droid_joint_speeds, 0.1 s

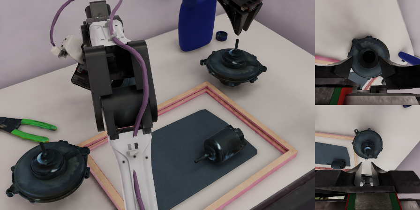R joints 10 126 138 -89 0 -1, 418 -226 197, 23 4 -97, 18 -98 0, 31. L joints -19 128 111 -40 -6 -60, 517 120 91, 52 -6 -85, 56 -73 39, 88. Camera -191 418 705, 62 -39 -68, -53 -85 0

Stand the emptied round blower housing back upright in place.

[0.00, 0.00, 0.00, 0.00, 0.00, 0.00, 0.65, -0.03, 0.04, -0.11, 0.13, -0.03, -0.05, 0.01]
